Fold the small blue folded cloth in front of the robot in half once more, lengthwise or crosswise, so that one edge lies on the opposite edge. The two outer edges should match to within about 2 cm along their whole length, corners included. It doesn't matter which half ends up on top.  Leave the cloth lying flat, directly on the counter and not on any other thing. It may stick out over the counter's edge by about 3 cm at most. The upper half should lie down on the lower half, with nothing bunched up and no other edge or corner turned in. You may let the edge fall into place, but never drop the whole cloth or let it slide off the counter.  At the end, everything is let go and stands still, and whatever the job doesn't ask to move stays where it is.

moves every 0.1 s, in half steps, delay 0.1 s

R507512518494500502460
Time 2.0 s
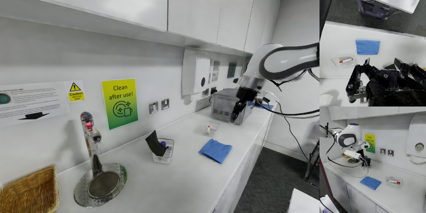C518 R590566387477597506437490423087e666494281

R514526537488500505460
R521542559482500507460
R522548575477498509460
R518546579479496509460
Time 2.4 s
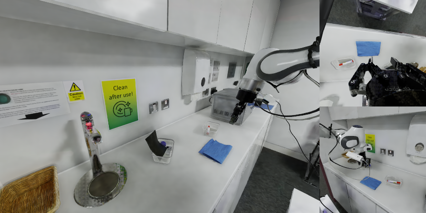C518 R593570391475597501436484425062e664493285

R514548581477496509469
R512550579475496509478
R510544573477494509488
R512548575477494509500
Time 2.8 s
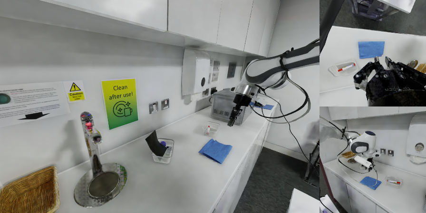C518 R597579401470595491436473428028e657492297

R512552575475494509500
R510550571477494509500
R512556573477494509500
R512562573477496509500
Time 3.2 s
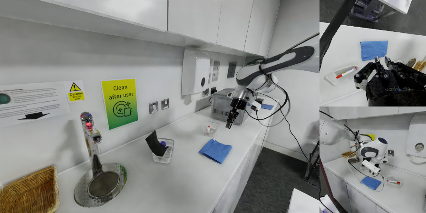C518 R600587410465592480438462432027e648493311

R512560569480496507500
R514568565477496509500
R513570561477494509500
R511566555479494509500
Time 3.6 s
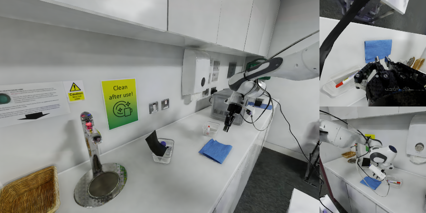C518 R601597417462588470439452437027e639498325

R508548544486494507500
R502540534488496507500
R497532524490496507500
R495526520490496507500
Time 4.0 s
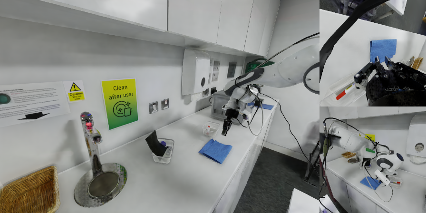C518 R603608422460584463441445441027e633505337

R495522516492496508500
R497518516492496508500
R497516514494496508500
R497514514494498506500
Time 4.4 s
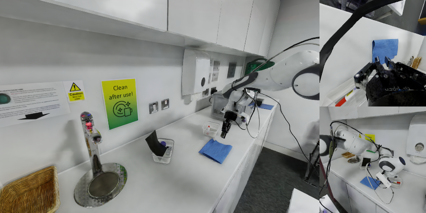C518 R603612423459581459442442443027e631508341

R497512512496498506500
R495510512496498508500
R495506510496496508500
R497502510496496506500
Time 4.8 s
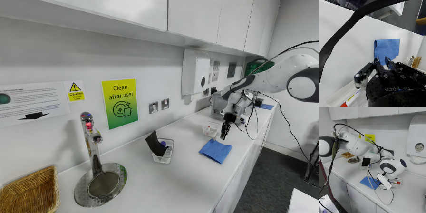C518 R603615423458580458442440444027e630510343

R497498510498496506500
R497494510500498506500
R497492510500498506500
R498490508
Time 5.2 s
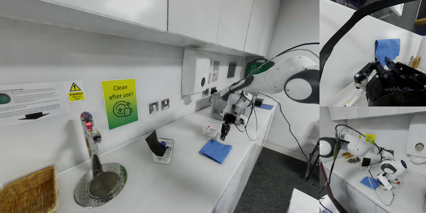C518 R603616423458580457442440445027e630511345

R498490508
R498494508
R498498506
hold
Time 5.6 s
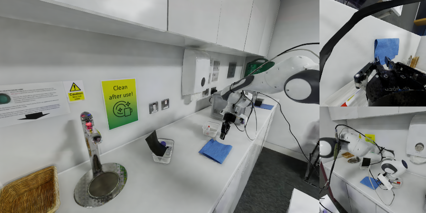C518 R603614424457579456444438444027e630511345

hold
hold
hold
hold
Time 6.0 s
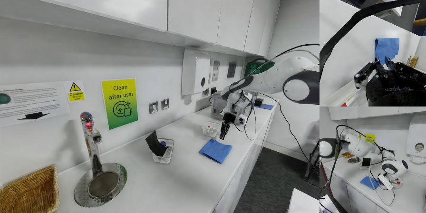C518 R602615424456578456445438444027e630512346

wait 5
R500510496
R498520494
R498528492
R496530492
R498532494
R498530498
R498530500
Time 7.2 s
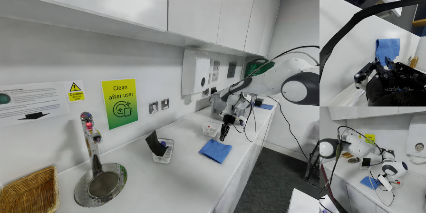C518 R602618423457578454445437445027e630513347

R498530502
R500532502
R500526502
R500520504504502498500
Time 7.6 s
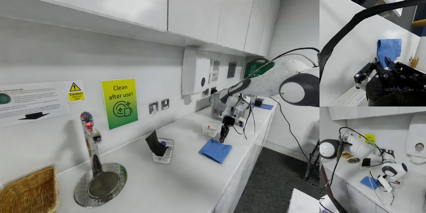C518 R602620423457577454445437445027e629514348

R500516504506504498500
R500512504506504498500
R500512504506502498500
R500512502
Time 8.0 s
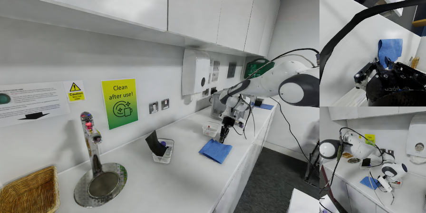C518 R602621423457578454445437445027e629514348

R500512502
R500512500
R500510500
R500510500
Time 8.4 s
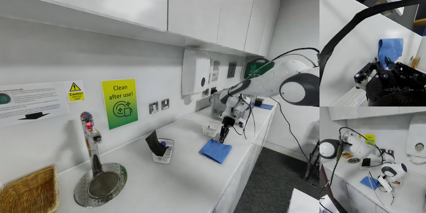C518 R602621424456578456444438445027e629513347

R500510500
R500510500
R500510500
R500510500
R500504500
R500498500
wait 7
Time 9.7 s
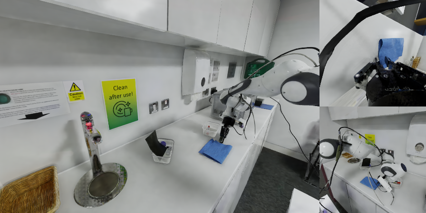C518 R602621424457579457444439444027e630513347

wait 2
R502498496
R502498496
R502498496
R502498496
R502498496
R502498498
R502498498498502500473
R502498498498502500473
R502498498498502500475
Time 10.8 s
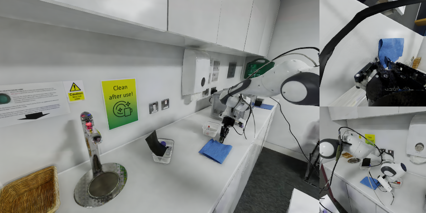C518 R602621424457579457444439444021e629513347

R500496500498502500484
R500494502500500500491
R500494502500500500491
R500494502500500500491
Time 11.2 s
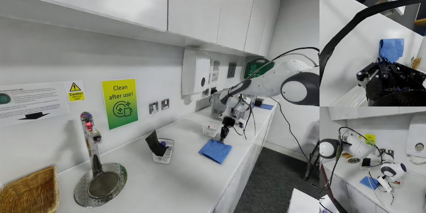C518 R602621423457579456444439444009e629513347

R500494502
R500496502
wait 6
R498482498511500489491
R496464496521500477491
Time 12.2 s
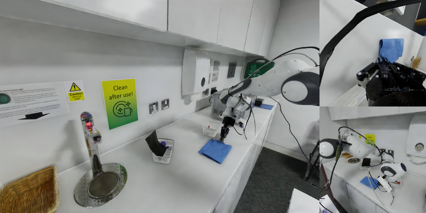C518 R602621423458580457444439444009e629511344

R490448493534502468491
R483438485540502464491
R480436471542502464491
R480442463544502466491
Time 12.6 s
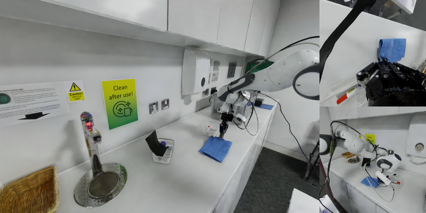C518 R601614425473591469435459436009e629506336

R478450459544502466491
R478454455542502466491
R473460450542500468491
R469464450542500468491
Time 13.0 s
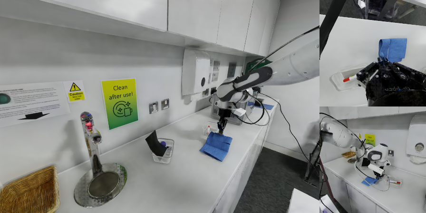C518 R598605422495599489429489430009e634497322

R461470446542500468491
R457476444542498470491
R453484443542498470491
R451490441540498468491
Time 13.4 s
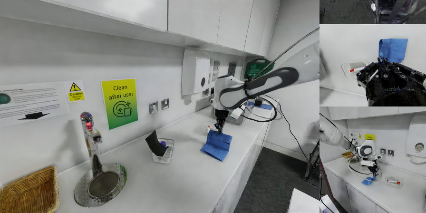C518 R593599416515598511430518431009e640494312

R451500443540498468491
R451508443538498466491
R457516442536498464491
R461520444536500462491
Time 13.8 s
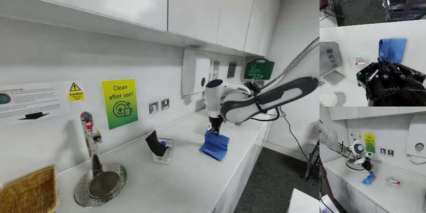C518 R584597408534587534437548439009e639493308

R463528448536500460491
R462538454536500460491
R462548458536500458491
R464554462534500458491
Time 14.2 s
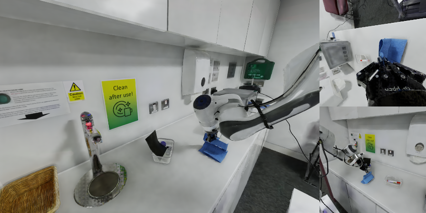C518 R579598401548573549447568450009e634494307

R473542478524502467491
R473542484522502469491
R476536491522502471491
R479536489522502471491
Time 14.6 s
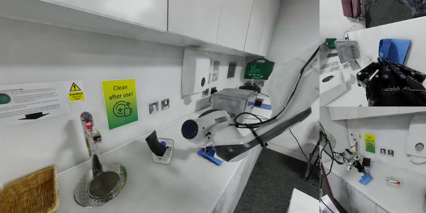C518 R575604396558556559459583462009e622497309

R483532489513500479491
R483532489511500481491
R486528491509502482491
R488524491509502480491
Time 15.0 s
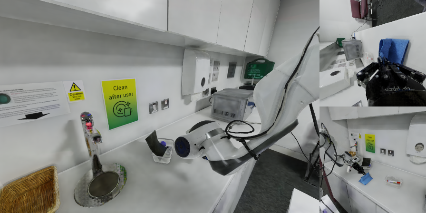C518 R573607395563545564467589470009e614501310

R489526489509502480491
R489530489509500480491
R489532487509500482491
R491528489507500484491
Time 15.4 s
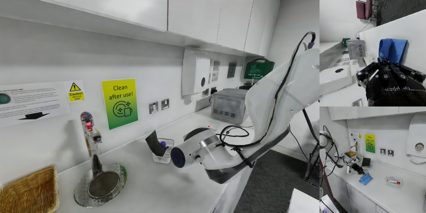C518 R572608394566536566473593476009e609504310

R494522492503502488491
R496516494500502492491
R498514496498502494491
R500512496496500494491
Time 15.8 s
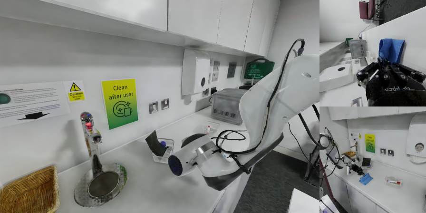C518 R571610393567532567475595479009e605507310

R500512494496500494491
R500512494496500494492
R500510496496500494491
R500508498
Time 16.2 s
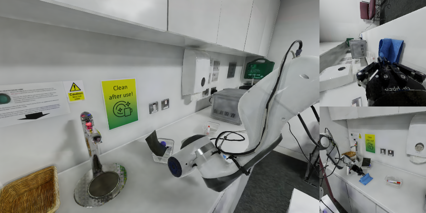C518 R571611393567531567477595480009e604507311

R502506500
hold
hold
hold
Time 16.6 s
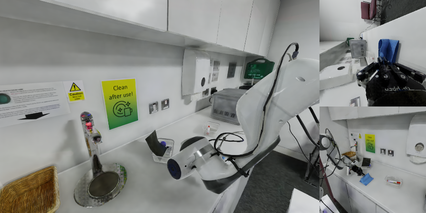C518 R571612393568530567479595479009e603508311

hold
hold
hold
R493496490500502502528
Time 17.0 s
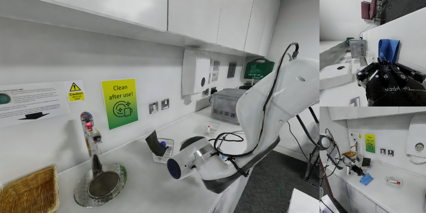C518 R571612393568530567479595478009e603508311

R483494479500502502528
R474482471491500510527
R466472464485500515518
R468446464477500525509
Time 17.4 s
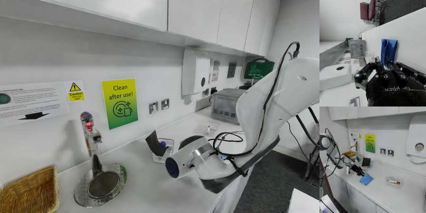C518 R568611390568534565476594476035e605507310

R470424466470498532500
R479402475464498540500
R487390481462496544500
R497388488462496544500
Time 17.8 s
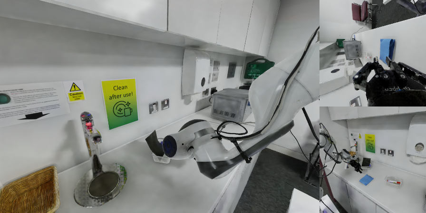C518 R563599386562553557462585462036e615501308

R503394490464496542500
R505432490476494531500
R504470492487494519500
R502502492495496510500
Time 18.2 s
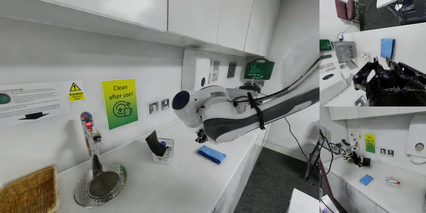C518 R563584386553569549450572451036e628495305

R500520492498496506500
R500522494
R498518496
R500512498
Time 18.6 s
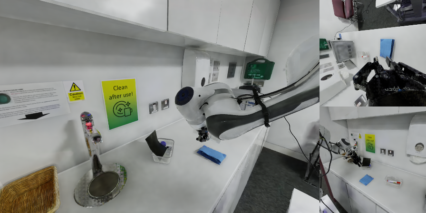C518 R563584385551571548450570449036e630494304

R502504498
hold
R502496498
R502496498
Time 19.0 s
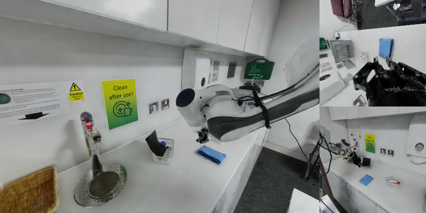C518 R563586385550572549450569449036e630494304

hold
hold
hold
hold
